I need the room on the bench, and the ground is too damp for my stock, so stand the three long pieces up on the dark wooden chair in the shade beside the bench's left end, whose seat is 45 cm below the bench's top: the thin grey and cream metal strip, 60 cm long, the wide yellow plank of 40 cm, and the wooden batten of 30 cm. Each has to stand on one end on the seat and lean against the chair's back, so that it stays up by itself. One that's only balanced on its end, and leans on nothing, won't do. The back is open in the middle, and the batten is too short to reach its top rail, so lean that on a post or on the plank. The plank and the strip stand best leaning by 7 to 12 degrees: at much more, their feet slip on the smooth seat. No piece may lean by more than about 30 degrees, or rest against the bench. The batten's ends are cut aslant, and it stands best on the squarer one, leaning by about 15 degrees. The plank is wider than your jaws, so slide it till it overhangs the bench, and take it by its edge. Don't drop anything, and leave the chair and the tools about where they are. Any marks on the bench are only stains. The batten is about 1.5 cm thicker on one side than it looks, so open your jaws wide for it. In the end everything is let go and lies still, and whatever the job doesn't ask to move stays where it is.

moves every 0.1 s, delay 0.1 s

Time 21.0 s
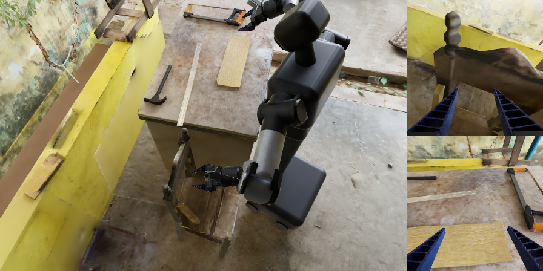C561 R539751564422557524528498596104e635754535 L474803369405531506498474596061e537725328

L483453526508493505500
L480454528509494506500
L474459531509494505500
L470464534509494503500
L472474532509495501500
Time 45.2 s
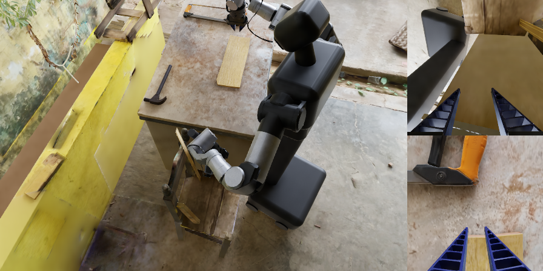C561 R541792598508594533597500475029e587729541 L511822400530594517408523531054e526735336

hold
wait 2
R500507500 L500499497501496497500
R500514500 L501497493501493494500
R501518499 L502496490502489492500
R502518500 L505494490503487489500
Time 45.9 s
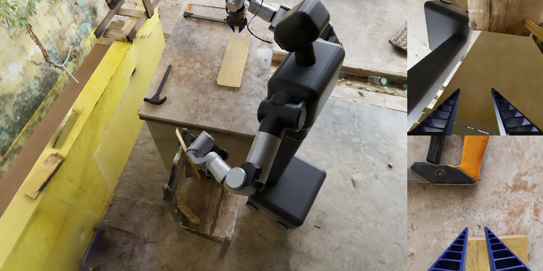C561 R541796598508594533597501476029e587730541 L512821398535591523407530523054e528734335

R500511493 L506493492504486488500
R498504486 L506493496504486488500
R492501477499498500500 L507493497504486488500
R491501472498498500500 L507493498504487488500
R489501466496498501500 L507494498504488489500
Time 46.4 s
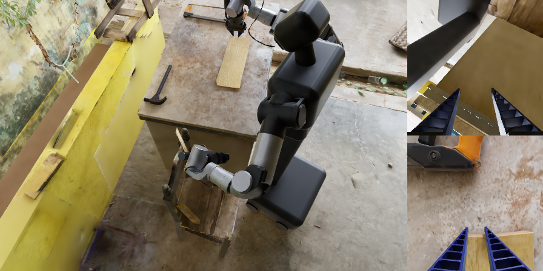C561 R538799590508594533597500476029e588734540 L516817397546579541413549503054e533735333

R488501464496497501500 L506494498504489490500
R490501471497497500500 L505495497503491492500
R491501470497497500500e502501501 L504495497503491493500
R491501467497498501500e503500502 L505494498504490491500
R493501473498497500500 L505495497503492492500
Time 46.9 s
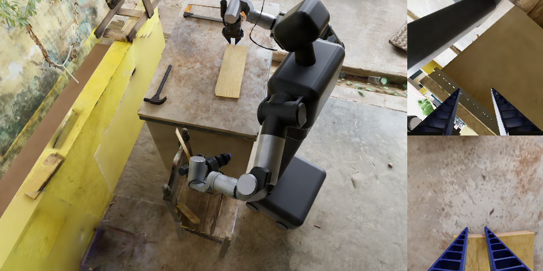C561 R532799574505596528598501480029e589738538 L518813397549568555422562492054e537737332

R493501473497498500500 L504495497503492492500
R491501466497498500500 L505493497504490491500
R492501469497497500500 L505495497503492493500
R493501470497497500500e499495502 L505495497503492492500
R493501468497498500500e499493503 L504493498505490491500
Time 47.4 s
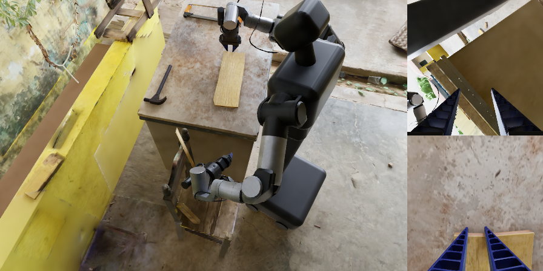C561 R528799559504597523598500482029e587740536 L520810396548557567433573486054e542739331

R493499474498497500500 L504495497504492492500
R493499472498497500500 L504494497504492492500
R492500466497497500500 L504493498504490491500
R492501469497497500500e496494500 L505495498503492492500
R494500470497498500500e496490502 L504494499504492492500
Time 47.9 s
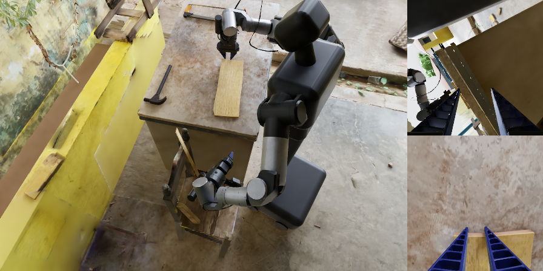C561 R524799543503598518599500486029e585739535 L522807395543544579448583482054e546741331

R494499471498497500500 L504492500506491491500
R493499472497497501500 L504495499505492493500
R494500470497497500500 L503495500504492493500
R494500467497498500500e492493497 L503493501505491491500
R494500469497497500500e493489500 L504495501505492492500
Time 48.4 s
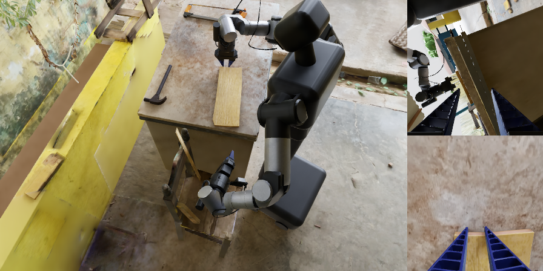C561 R521799527501599513599500489029e582738534 L523804396534531589463591483054e551743331

R496499475499497500500 L504496503505493492500
R496499474498498500500 L503496504505493492500e506501500
R496500472497497500500 L503496504504494493500e505500499
R498500482e495489501 L502500502502495495500
R498500485e495485503 L501499503503494495500
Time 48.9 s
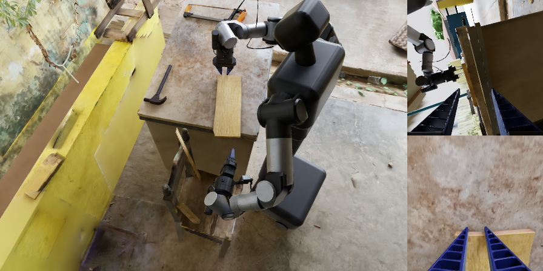C561 R518799515501600509600500493029e578736532 L524802398527519594476596487054e555745332

R498499490500499500500 L501499503504494494500
R499500489 L501499503503494495500
R499500490 L501498503503496496500
R499500491e497487503 L501499502502497496500
R500500495e498484505 L501498503504495495500
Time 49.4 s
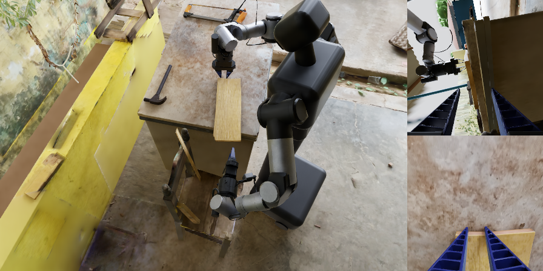C561 R517799509501600509600500493029e576732532 L524801399519512597485598491054e559747333

L501496504505493493500
L503497504505492492500e508501501
L502498503504495495500
Re500489504 L502501502503496495500
Re500487504 L500498503504495494500
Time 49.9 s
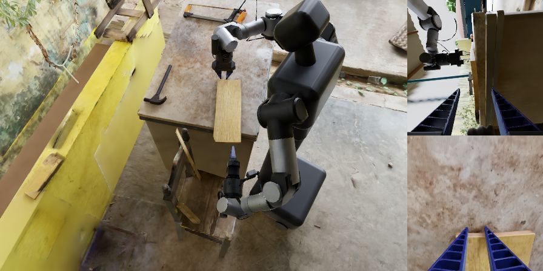C561 R517799509501600509600500493029e575728533 L525799401508502600496600498054e562748333

R500499502 L502499502503497496500
hold
hold
hold
hold
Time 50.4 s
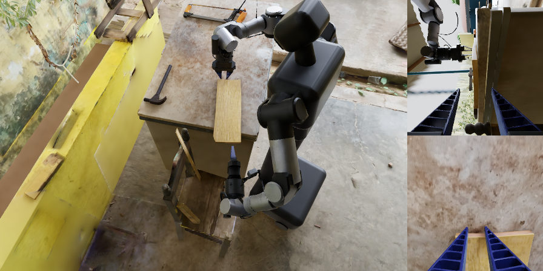C561 R517799510501600509600500494029e575726533 L525799401505500600500600500054e564749334

hold
hold
hold
hold
R502496508 L500500505
R504491516 L499500510
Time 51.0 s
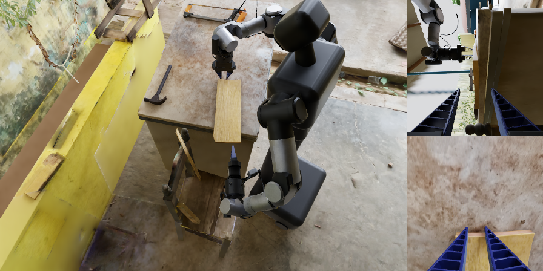C561 R518799511501600509600500494029e576725534 L525799402506499600500600501054e564749334

R505484524 L499501516
R506482525 L499502518499501500500
R504485520 L500502514
R503487515e507484508 L498502511
R503488514e506482507 L499502510
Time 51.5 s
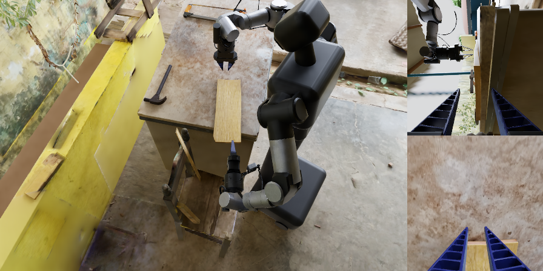C561 R520791521501600509600500494029e580720539 L525798409507499600500600501054e564750335

R503489515 L499502510
R503492510 L499502508
R502494508 L499502506
R501494506 L499502505
R501496505 L499503504
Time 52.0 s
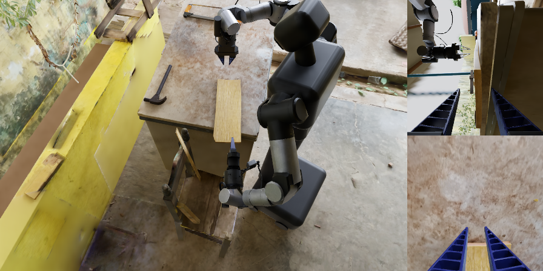C561 R521787526501600509600500494029e582715541 L525798413507499600500600501054e565751335

R500497503e502490502 L499503504
Re501489501 L498502505
R500500502 L498502506
L499502506
L499502505
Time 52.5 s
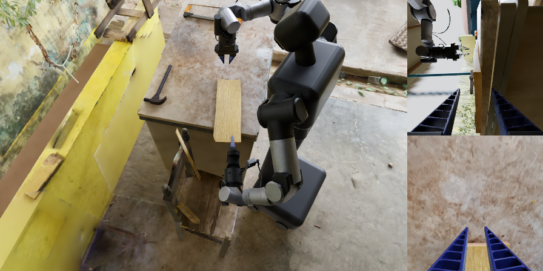C561 R521787527501600509600500494029e583713541 L525798415507499600500600501054e565751336

L499503503499500500460
L499503501499500500460
L498503500499500500460
L499502500499500500478
L499501500499500500486
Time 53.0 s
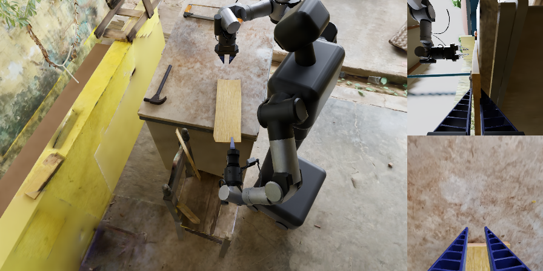C561 R521787527501600509600500494029e583713541 L525799416508499600500600501015e565751336

L499501500499500500486
L499501500499500500486
hold
hold
hold
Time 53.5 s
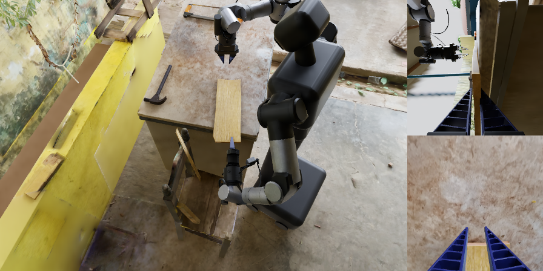C561 R521787527501600509600500494029e583713541 L525799416508500600500600500014e565749334

hold
L500488498
L500475497
L498461485500499501490
L497452474499499502490
L497456463496499504490
L498460458495499505490
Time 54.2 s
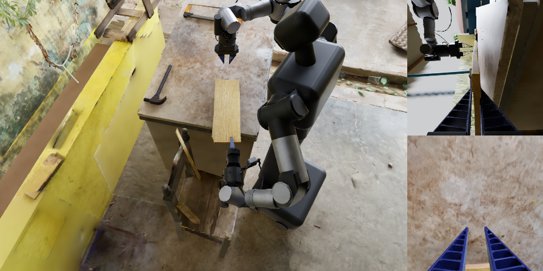C561 R521787527501600509600500494029e583713541 L523783405505507600497600494014e569734328

L496460457493498506490
L494459458491498508490
L494457460490498509490
L495456461489498509490e522463503
L495454463488497509490e524467507
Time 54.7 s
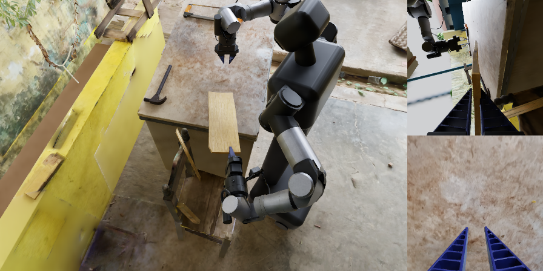C561 R521787527501600509600500494029e583713541 L519763382498526597485596474014e577711325

L496454464487497510490
L496452466486497509490
L496452466486497508490
L497452468485497508490e515474512
L498452469484497508490e513477512
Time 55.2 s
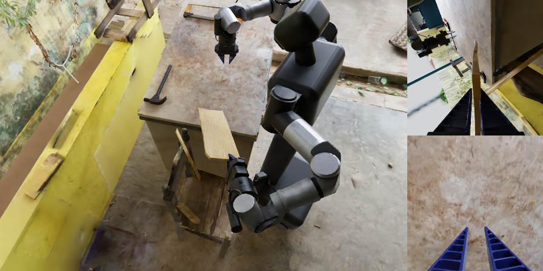C561 R521787527501600509600500494029e583713541 L516741364486550585475582448014e585694330

L502466473483501507490
L505481477483505504490
L502504484484509501490
L495520489486512500490
L490528497490513501490
